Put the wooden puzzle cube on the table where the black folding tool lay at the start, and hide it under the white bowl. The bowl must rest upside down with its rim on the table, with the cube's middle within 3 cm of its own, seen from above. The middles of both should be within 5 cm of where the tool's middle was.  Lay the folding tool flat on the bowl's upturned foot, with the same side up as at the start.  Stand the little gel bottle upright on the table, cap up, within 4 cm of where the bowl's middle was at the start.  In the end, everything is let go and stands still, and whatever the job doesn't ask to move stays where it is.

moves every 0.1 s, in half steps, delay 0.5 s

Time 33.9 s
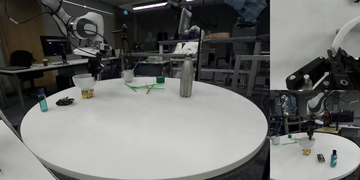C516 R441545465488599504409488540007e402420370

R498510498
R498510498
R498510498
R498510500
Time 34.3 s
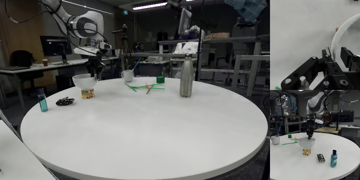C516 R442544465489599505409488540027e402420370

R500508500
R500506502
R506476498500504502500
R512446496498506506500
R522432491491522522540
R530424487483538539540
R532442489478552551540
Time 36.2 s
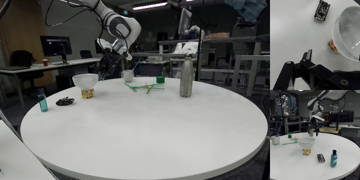C516 R449538457436577499460468586087e421434375

R479568539472560563500
R468564545476548553500
R458556546481538541500
R462540543487526526500
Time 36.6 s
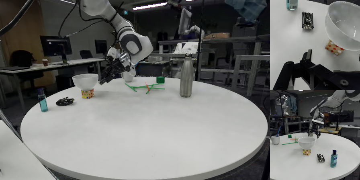C516 R449546458417554513500476597087e432448376

R470524543491520516500
R481512537492516508500
R489506530494514504500
R495502524494512502500
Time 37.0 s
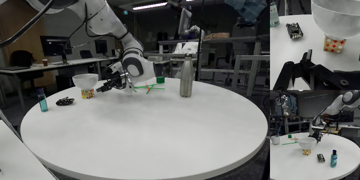C516 R446558460410532530529492595087e439459376

R499502520496510502500
R501502518496510502500
R501500518496510502500
R501500518496510502500
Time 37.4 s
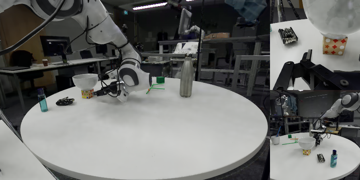C516 R440562464410525535535498594087e440464377

R501502518496510502500
R501500514496508500500
R500500508
R502498504
R502496500
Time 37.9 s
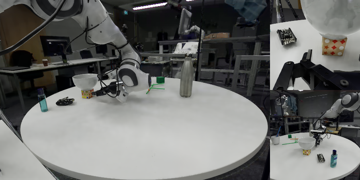C516 R440563465410525536536499593087e440464377

R502494498
R500494498
R500494498
R500496498
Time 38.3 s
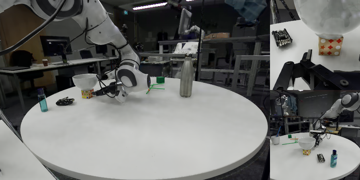C516 R440563467411525538540500592087e440464377

hold
hold
hold
hold
hold
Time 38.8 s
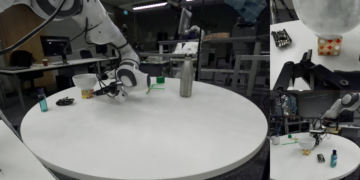C516 R440563467411525539540501592087e439463377

R486502505
R470504511
R455506518500498502500
R445506522
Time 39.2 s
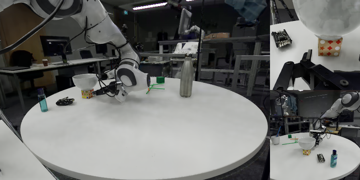C516 R440563467411525539540501592087e439463377

R443506524
R445504524
R461502515
R466500513
R472500511
R474500511
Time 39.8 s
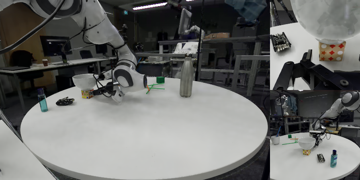C516 R434563469411524539540502592087e438462378

R478502511
R478500509
R478500509506500500500
R478498509
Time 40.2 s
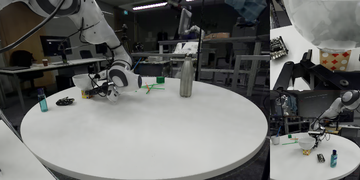C516 R428564471411524538540503592087e437461380

R480496507506500502500
R482494503506498502500
R488494502506498502500
R492494502
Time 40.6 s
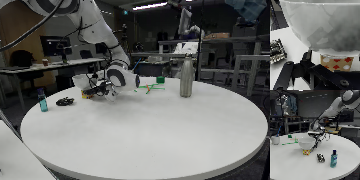C516 R426563472411524538540503592087e436460380

R496496502
R496496502
R496496502
R496496502
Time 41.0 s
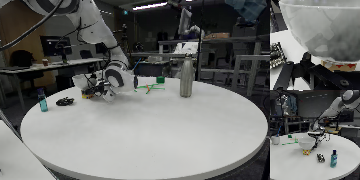C516 R423563473410522539540503592087e435460380

R496496500
R496498500
R496498498
hold
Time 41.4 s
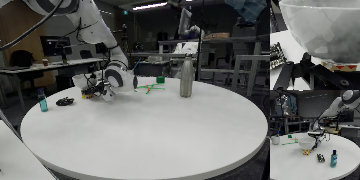C516 R423563473410521539540502592087e435459380

hold
hold
hold
R504502498
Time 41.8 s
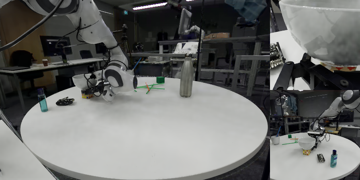C516 R422562473410521539540501592087e435459380

R504502498
hold
hold
hold
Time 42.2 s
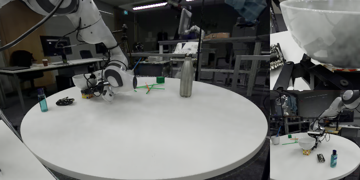C516 R422562473410520539539501592087e435459380

hold
hold
R500500502500500500460
R500500502500500500460
R502500502500500500460
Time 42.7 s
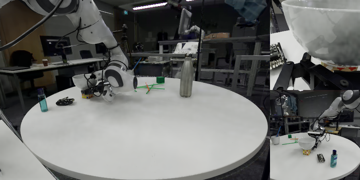C516 R422562473410520539540501592087e435459380

R502500502500500498460
R502500502500500498460
R502500502500500498460
hold
hold
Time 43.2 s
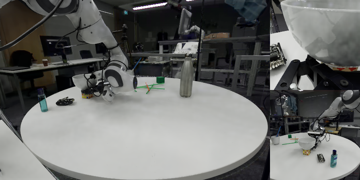C516 R422562473410520539540501592074e435459380

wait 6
R500476500
R500450500504500498490
R498422500520496493490
R494398498534492487490
R486392495557488480490
R480392493573484475490
R478400489585482473490
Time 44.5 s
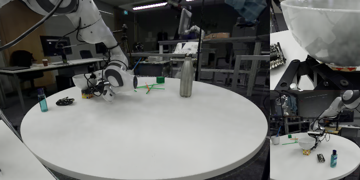C516 R422562473410521539539500592074e435459380

R478408487593480473490
R480416487595480471490
R482422487597480470490
R482426487597478468490
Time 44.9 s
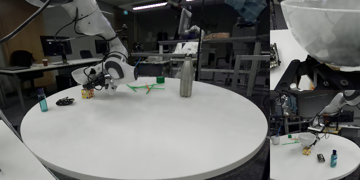C516 R424552475411524539534479592074e433452379

R482430489597478468490
R482436489597478466490
R480442489597478466490
R480450487597478464490
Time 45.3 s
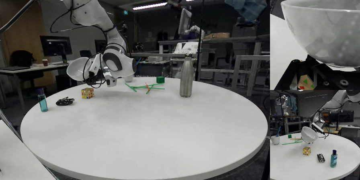C516 R422541476411522539517435574074e431446375

R482456487597478464490
R482464487597478462490
R484470487597478462490
R484474487597480460490
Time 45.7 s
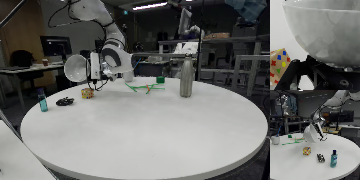C516 R421533477411520540495407535074e431443373

R484476489597480460490
R486484491597480460490
R486490493597480458490
R488508494599482460490
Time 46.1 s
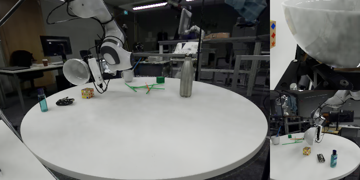C516 R419529478410518541474404485074e432441371

R490524496601482460490
R492554496595484465490
R494576498591484469490
R494584500567488480490
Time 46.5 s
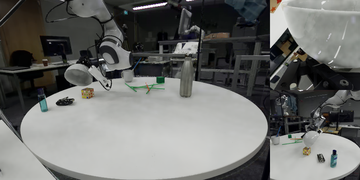C516 R417527477410516540461430440074e433441369

R494582506544492490490
R506560508526496497490
R516540509516498501490
R524522507512498502490
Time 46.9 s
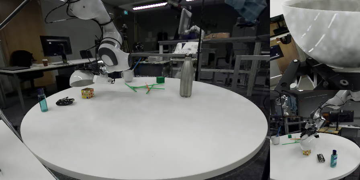C516 R415532477410517540457475413074e434443369

R528512503510498502490
R528514497508496500490
R528516493506496502490
R526520491506496502490
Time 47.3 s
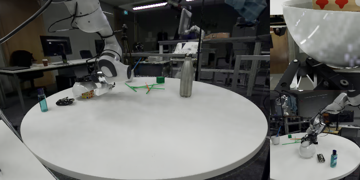C516 R414545475410516540459495409074e438451371

R524522489506496504490
R524524489506496504490
R522524487506496504490
R516518489506496504490
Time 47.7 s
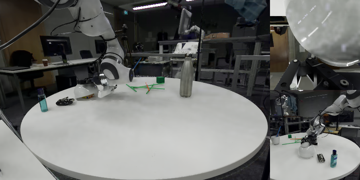C516 R417547476410516541458498409074e440454371

R510512492506494504490
R506506492504494504490
R502504494504494502490
R502504494504494502490
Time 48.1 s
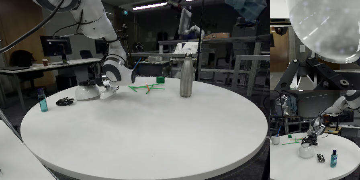C516 R420550475410516541458498409074e441456371

R502504494504494502490
R502504494504496502490
R502504498
R504504498
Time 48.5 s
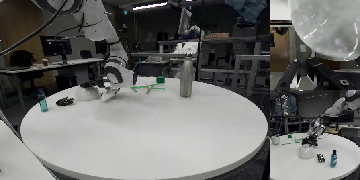C516 R421551475410515542458498409074e442458371

R504504498
R504506500
R504506500
R502506500
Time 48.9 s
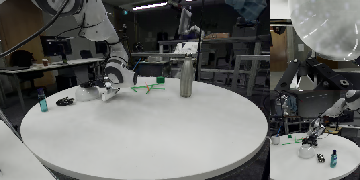C516 R421551474409515540460499408074e442459371

R502506500
R502506500
R502506500
R502502500
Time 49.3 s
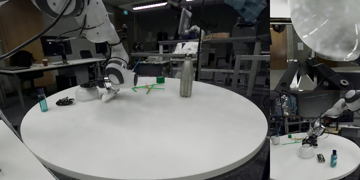C516 R421551474409513540460499408074e443460370

R502500500
R502500500500500498514
R502500500500500498514
R502500500500500498514
R500498502500502498508
R498494504
R496494504
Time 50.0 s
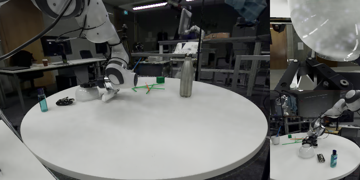C516 R421551474409513540460499408074e443461370

R496494504
R496494504
R496494504
R494494504
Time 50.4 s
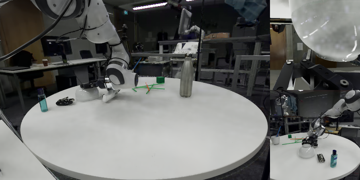C516 R422552474409513539460500408088e444461370

R494494502
R496470502
R496446500
R487442482495494480500
R477446465491488460500
R468466447486482442500
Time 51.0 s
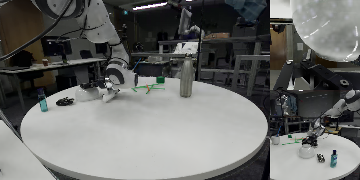C516 R422552474409514540460500408088e443461370

R460486433483476429500
R457502426483474423500
R457512420485474420500
R463518417485474420500
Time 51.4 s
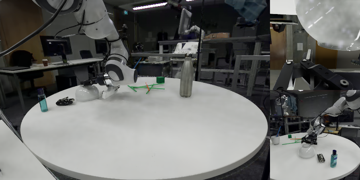C516 R421547475410516540460502408088e441455370

R467520413485474420500
R473520415485476420500
R475518417485476420500
R475514419485478422500
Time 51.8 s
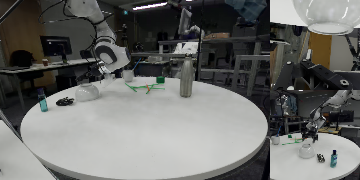C516 R416544470416545530470508405088e430438368

R475512421485478422500
R475512425485480422500
R477512427487480422500
R480510435489482430500
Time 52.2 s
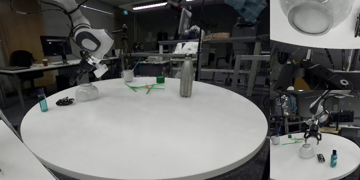C516 R411546463433572519484512402088e415424366

R484508443490484438500
R495504460494490458500
R505500478497496476500
R514498491500500490500
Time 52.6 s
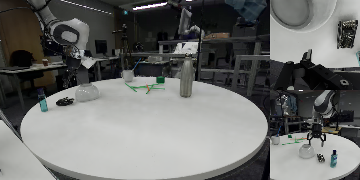C516 R405550452469595506502507400088e397414362

R518500497500502494500
R516500501
R510502502
R506502502
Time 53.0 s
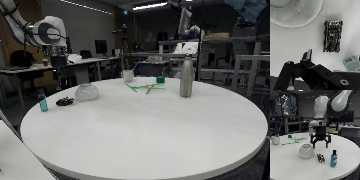C516 R401552445496600500513501401088e388410358

hold
hold
hold
hold
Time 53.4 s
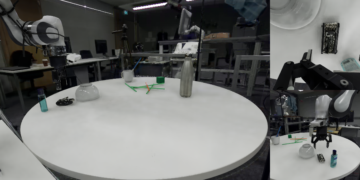C516 R402551444499600501513501401088e387410357

hold
hold
hold
hold
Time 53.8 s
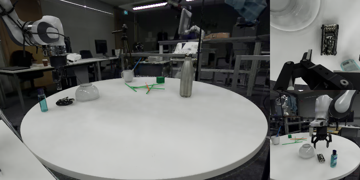C516 R403551443500600500512500401088e387410357

hold
hold
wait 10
R500524500
R502550500500498500500
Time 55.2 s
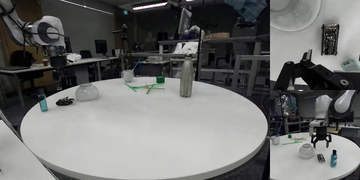C516 R403552444500600500512500401088e387410357

R500574498500498500482
R500590498498498502482
R498584496498500502485
R496572500500500502495
R498552504
R498536506
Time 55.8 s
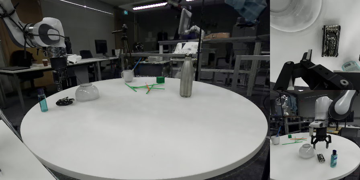C516 R403554444500600501513501401086e389411359

R500524506
R500518504
R500510504
R500504502
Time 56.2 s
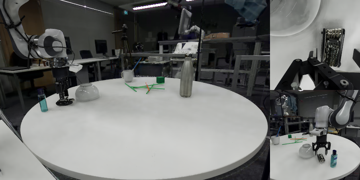C516 R403566443500600500514500401069e394415367

R500500502
hold
R500498502500502498460
R500500502500502498460
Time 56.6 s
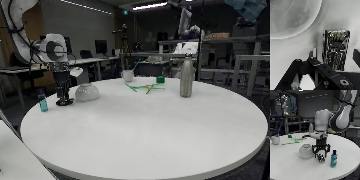C516 R403571443499600500514500401069e396418370

R500500500500500498460
R500500500500500500460
R500500500500500500460
R500500500500500500460
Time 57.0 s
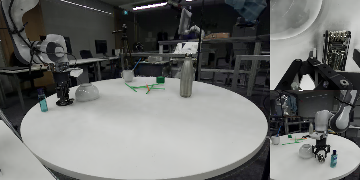C516 R403571444499600500514500401068e396418371

R500500500500500500460
R500500500500500500460
hold
hold
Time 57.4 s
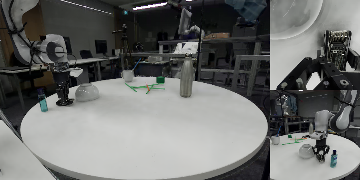C516 R403571444500600500514500401044e396418371

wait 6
R502466500
R502432502
R510386512
R517346515
R537334537498502500490
R552340552
R569386576496502502490
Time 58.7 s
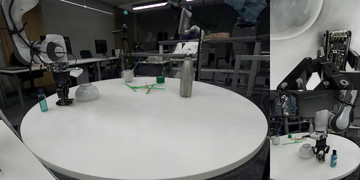C516 R403571444500600500514500401044e396418371

R578430595496504506490
R576474601494504508490
R574506601494502508490
R559530582492500508490
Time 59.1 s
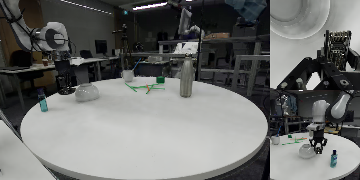C516 R407554450501600502512502401044e392413364

R542542563494498506490
R523540537494498506490
R509532520494496504490
R502518508496496502490
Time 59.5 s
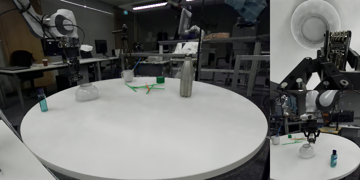C516 R418542463503600503508503400044e393414364

R500508504
hold
hold
hold
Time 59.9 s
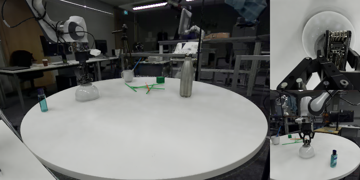C516 R425549472501600502507502400044e401421373

hold
hold
hold
hold
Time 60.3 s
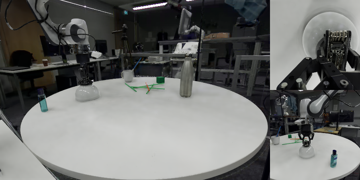C516 R425551472501600501508501400044e402423374

hold
hold
hold
hold
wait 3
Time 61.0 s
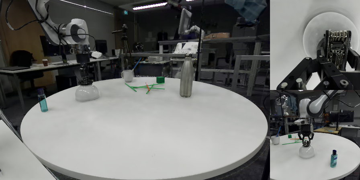C516 R425551473500600501508501400044e402423375

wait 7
R498500498500500502520
R498500500500500502520
R498500500500500502520
R498498502500502502513
hold
